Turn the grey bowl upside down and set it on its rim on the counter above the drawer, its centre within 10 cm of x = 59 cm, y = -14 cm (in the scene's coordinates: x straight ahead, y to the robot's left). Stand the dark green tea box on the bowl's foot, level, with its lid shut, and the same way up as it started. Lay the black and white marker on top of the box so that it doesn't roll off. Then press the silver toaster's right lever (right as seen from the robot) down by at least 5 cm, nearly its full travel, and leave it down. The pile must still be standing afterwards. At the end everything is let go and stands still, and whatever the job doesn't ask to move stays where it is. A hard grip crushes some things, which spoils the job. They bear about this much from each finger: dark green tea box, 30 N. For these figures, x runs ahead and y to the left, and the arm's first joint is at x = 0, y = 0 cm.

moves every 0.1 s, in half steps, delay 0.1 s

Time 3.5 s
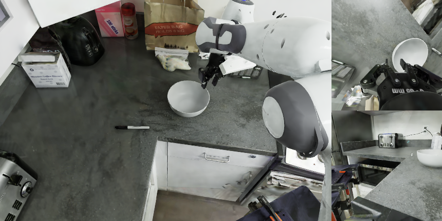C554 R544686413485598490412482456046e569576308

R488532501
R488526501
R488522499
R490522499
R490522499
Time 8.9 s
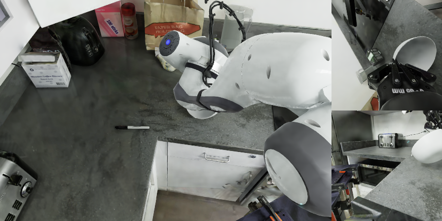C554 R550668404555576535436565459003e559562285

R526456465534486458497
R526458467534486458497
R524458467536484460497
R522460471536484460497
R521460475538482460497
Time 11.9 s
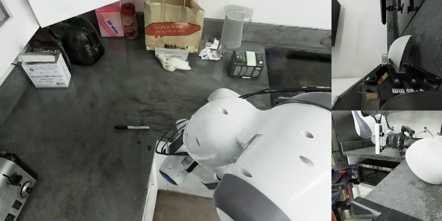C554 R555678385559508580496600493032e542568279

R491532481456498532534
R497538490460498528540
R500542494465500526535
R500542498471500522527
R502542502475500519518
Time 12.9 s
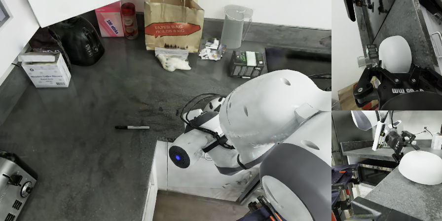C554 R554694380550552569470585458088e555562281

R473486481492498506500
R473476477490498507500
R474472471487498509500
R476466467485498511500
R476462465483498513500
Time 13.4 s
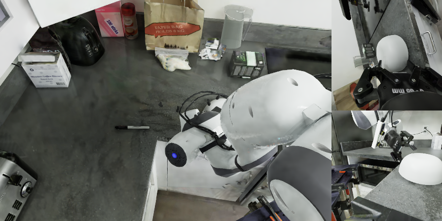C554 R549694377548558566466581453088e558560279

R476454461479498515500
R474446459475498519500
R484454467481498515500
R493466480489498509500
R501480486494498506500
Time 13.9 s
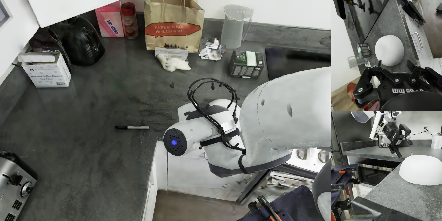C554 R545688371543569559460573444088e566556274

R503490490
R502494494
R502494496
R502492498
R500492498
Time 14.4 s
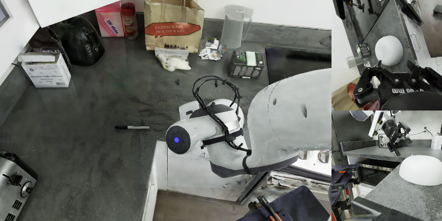C554 R545687370542571557459571443088e569555272

R500494498
hold
hold
hold
hold
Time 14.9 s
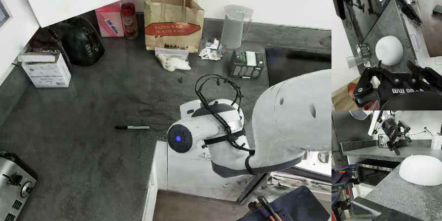C554 R545686370541571557459570442088e571554271

hold
R504490508498498500500
R507478516496496502500
R514456531490492503500
R520438541486488505500
R527428554484486507500
R531426558483484509500
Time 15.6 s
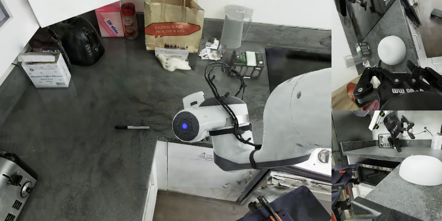C554 R547681373538575554460566436088e575553270

R535438564483484509500
R536452570484484507500
R538472576486484505500
R538486582486484503500
R540500586488486503500
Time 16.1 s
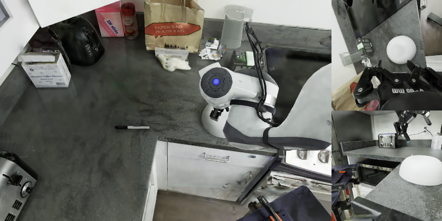C554 R554670384527583548463555425088e582552268

R539508592488486501500
R541514596488488499500
R541516598488488499500
R539516600488486497500
R539516602488486497500
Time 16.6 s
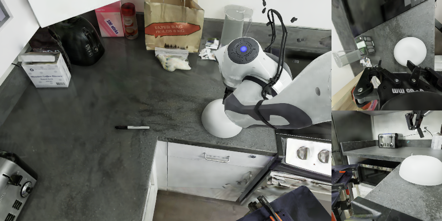C554 R563669398519589542467546418088e579554275

R537516600486486497500
R535518600486486499500
R535520598484486499500
R537522594482486497500
R535522594482486499500
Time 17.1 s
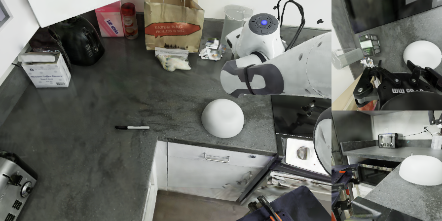C554 R572669413513592537473539412088e574559285

R533522594482488499500
R531524594480488501500
R529526594480488501500
R529528596480486501500
R529528596480486501500
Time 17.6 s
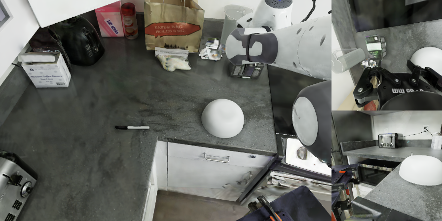C554 R581668428508595529479530407088e575566298

R529532598480486503500
R527534598480488503500
R514536575484492501500
R510544571486492501500
R505548562486492501500
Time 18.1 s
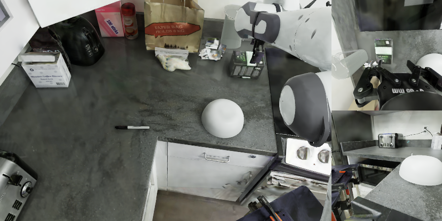C554 R589669442504598521486522403088e578577311

R505548558488492501500
R502544546490496499500
R498546538490496499500
R494548530490498499500
R493546528492498500500
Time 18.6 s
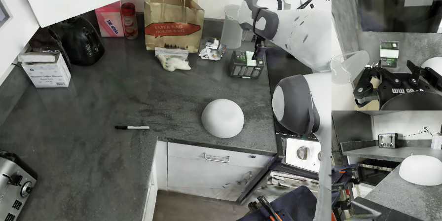C554 R593672449502598518489518402088e581587319

R493546524492498500500
R491546520492498500500
R491544518492498500500
R491544518492498500500
R491542516492498500500
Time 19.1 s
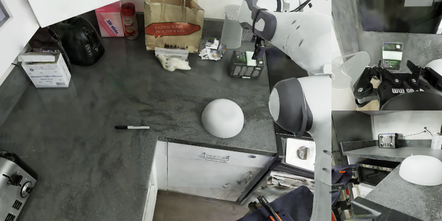C554 R594675453502599517490517402088e582593323

R489540511492500500500
R486536507494500500500
R484534503
R482530501494500500500
R484530499494500500500
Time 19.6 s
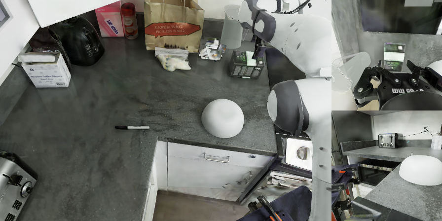C554 R595676454501599516490516402088e583596325

R484530499494500500500
R486528499
R492520502
R496510500
R498500500
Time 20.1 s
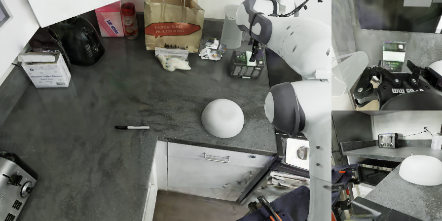C554 R593680454501599514491514401088e582599326

R498494498
R500494498
R500496496
R500498496
R500500496
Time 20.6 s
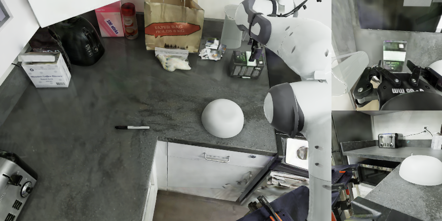C554 R593680455501599514491514401088e582600327

R502500496
R502500496
R502500496
R502500496
R502500496
R500500496
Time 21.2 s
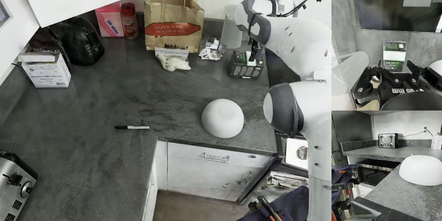C554 R593680455502599514490514401088e582600326

R498518496
R496534496
R498540498
R500542504
R499534510
R499526516
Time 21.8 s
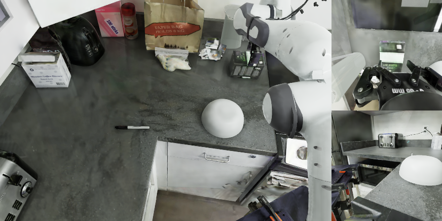C554 R592685452502599511490511401088e582600327

R499518520
R499510524
R501508528
R500506532506500500500
R500508534506500500500
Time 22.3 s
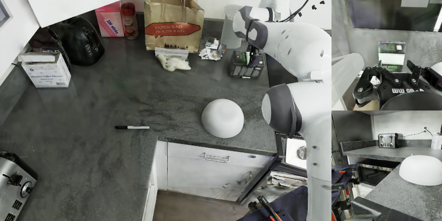C554 R593687452502599511490511401088e582601327

R502510534
R504514532
R504518530
R507520526
R505522524
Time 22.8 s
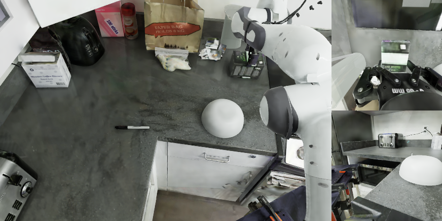C554 R592689455502599512490513401088e582604328

R505520522
R503514520
R503508518
R503504516
R503502514
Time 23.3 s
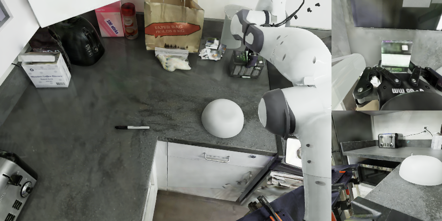C554 R592691456503599512490513401088e582607329

R503502514
R499502512
R498500508
R496500504
R496498502
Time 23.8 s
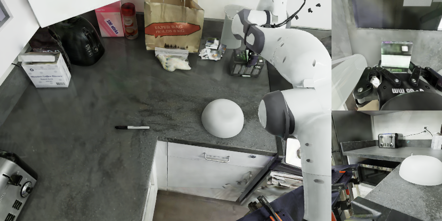C554 R593691458502599513490514401088e583610330

hold
hold
hold
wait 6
R500502492496500500500
R501506488494502502500
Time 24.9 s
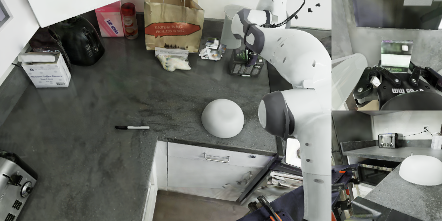C554 R593691458502599513490513401088e583610330

R501508484490502501500
R499510482488502501500
R499508490492502502500
R498510492492500500500
R498512492492500500500
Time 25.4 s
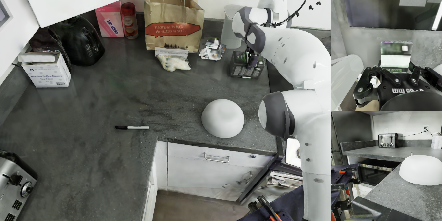C554 R593692454501600507490507401088e584612331

R498512492492500500500
R498514492492502500500
R501514490492502500500
R500512494494502500500
R502508498
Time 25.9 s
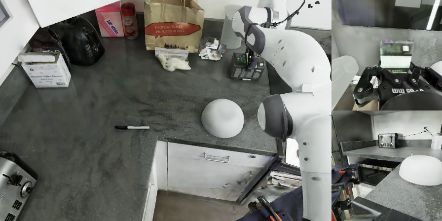C554 R592694451500600500490500401088e585615331

R502506504
R500504504500500500494
R500502506500500498494
R500502504
R502504506
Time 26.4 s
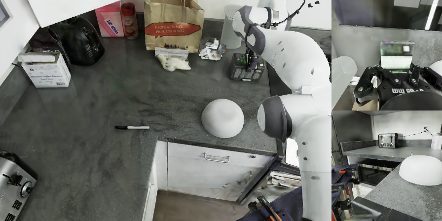C554 R592694451499600499490499401085e585617332

R502504504
R504504502
R504504500
R504504500
R504504500
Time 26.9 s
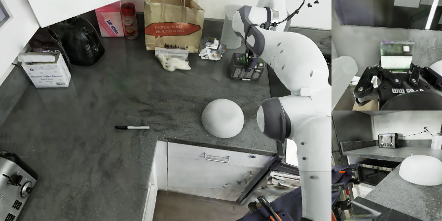C554 R592694451500600499489499401085e585618332

R504504500
R504504500
R504504500
R502504500
R502504500
R502504500
R502504500
R502504500
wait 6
R496490492
R493478484
R486454469
R478430453
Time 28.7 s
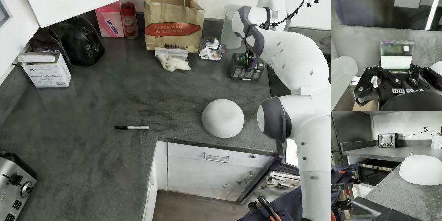C554 R592694451501600500489500401085e585616331

R469408438
R464390426
R458386414
R459392406
R455410396
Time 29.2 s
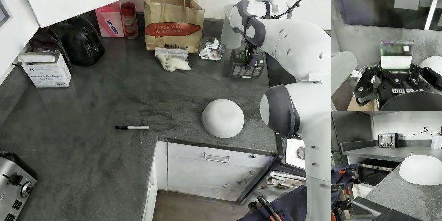C554 R588684445502600500490500400085e581600326

R454424387
R450440381
R448452377
R449460375
R449464375
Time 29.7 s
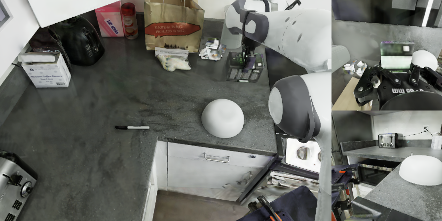C554 R580676431502600499490499400085e576582315

R451466375
R452466377
R452466379502502504500
R452466379504502504500
R452466381504502504500
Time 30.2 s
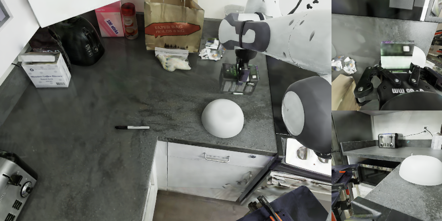C554 R571676414502600498491498400085e574569303

R452466381504502504500
R454466385504502506500
R457466396504502506500
R465466412504504504500
R470470424504504504500
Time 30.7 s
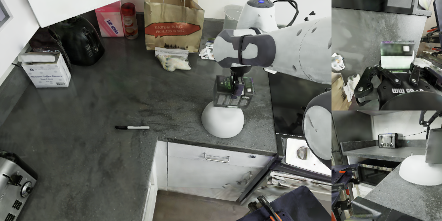C554 R564676398502600498491499400085e575561291

R473474435
R475478443
R479478451
R484482463
R487484473
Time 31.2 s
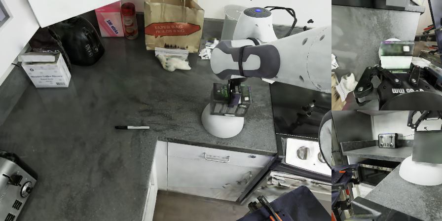C554 R560677390502600498490499401085e576558285

R491488479
R491488481
R491494481
R491498481
R491498481
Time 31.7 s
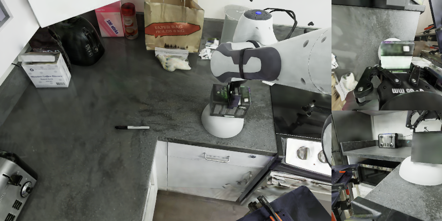C554 R560677389501600499490500401085e576558284

R491498481
R491498481
R491498481
R491498481
R491498481
R491498481
R491498481
R491498481
R491498481
R491498481
R491498481
R491498481
R495500490500502502504
R500500498
hold
R498496498
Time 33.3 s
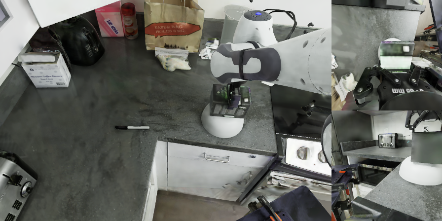C554 R560678389502600499490499401088e576558284

R498482500
R498472500
R498458500
R498448498
R498438496
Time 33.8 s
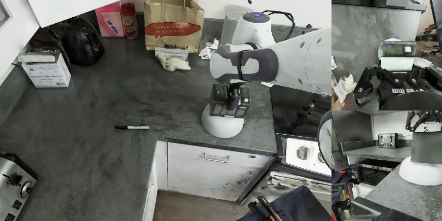C554 R560679390502600499490500401088e576558285

R499430490
R499416486
R497404484
R471414480498500504460
R445428475498500504460
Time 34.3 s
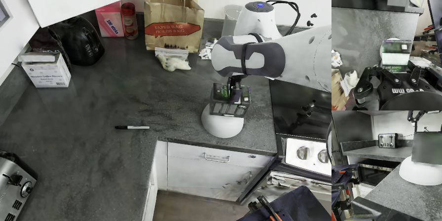C554 R560671391502600501490501400087e576557282

R419452472498498504460
R406468469498498502469
R404476469496498502478
R405478473496498502487
R409482477496498500500
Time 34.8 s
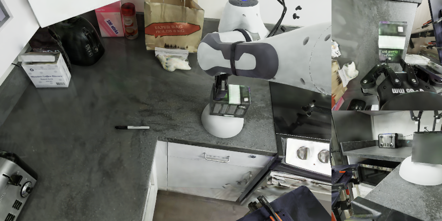C554 R545667388500600501493501400046e575556280

R409486479498498500500
R409490481
R409494481498498500500
R411498485
R411502487498498502500
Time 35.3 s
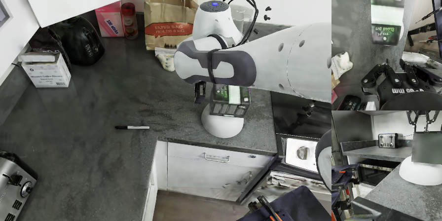C554 R528668384501600501495501400044e571557282

R410506489
R410510491500498502500
R410514491
R410518493
R410520493500500502500
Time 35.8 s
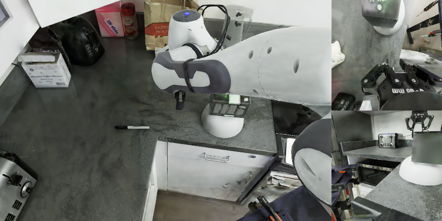C554 R512674382501600500498500400044e565560285

R412522493
R412524495
R412526495502500502500
R412526495
R414526495502500500500
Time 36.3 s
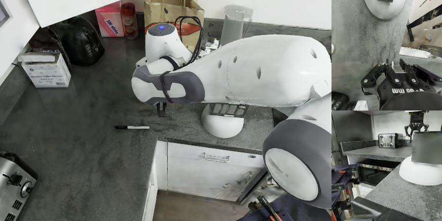C554 R497682379501600499499499400044e557565290

R414524495500500500500
R412524495
R416522498500500502500
R424516500
R436510503
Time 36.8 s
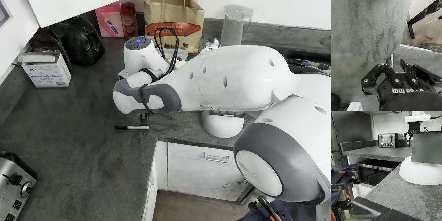C554 R482691377501600499501499400044e550572294

R456498504
R462494504502500502500
R466490502
R466490502
R468490500
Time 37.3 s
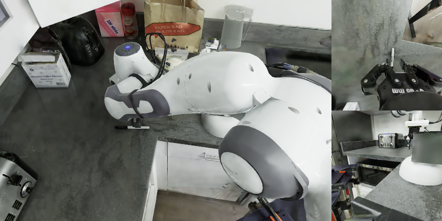C554 R475695376501600499502499400044e546576297

R470490500
R470488500
R472488499
R472486499
R478484499
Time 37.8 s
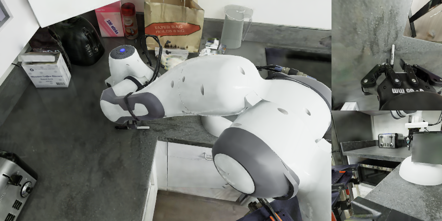C554 R471697376501600499502499400044e544578297

R484480501
R488478501
R490478501
R492480500
R496486496
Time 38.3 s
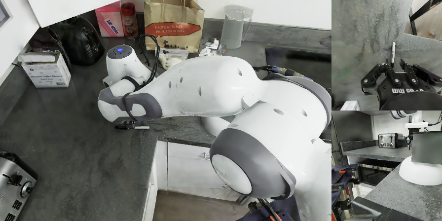C554 R469697377500600500502500400044e543579298

R500490494
R504492492
R506494492
R506494492
R504496494
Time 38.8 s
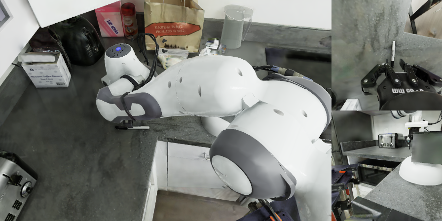C554 R468695377500600500501500400044e543579297

R504498496
R504500496
R502502496
R502502498
hold
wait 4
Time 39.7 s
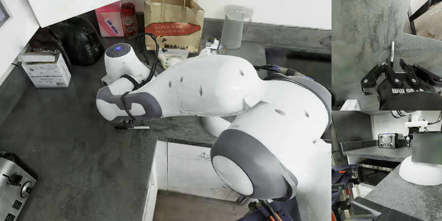C554 R469695376500600499501499400044e543579297

R500508500
R498516500
R498528502
R494538504
R492542508
R487544511
R485536513
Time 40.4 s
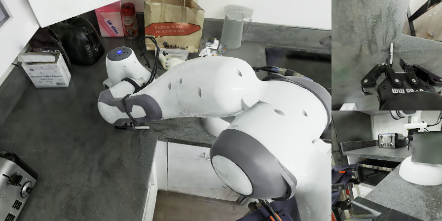C554 R470698375501600498501498400044e543579297

R485534513
R485530513
R485532513
R485532513
R485532513
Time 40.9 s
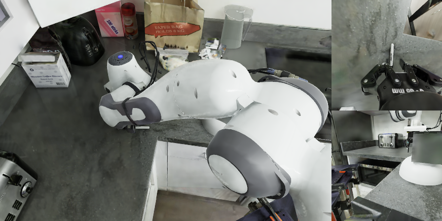C554 R470702375501600498501498400044e542581298

R485526513
R485520513
R485516513
R485514513
R487512511
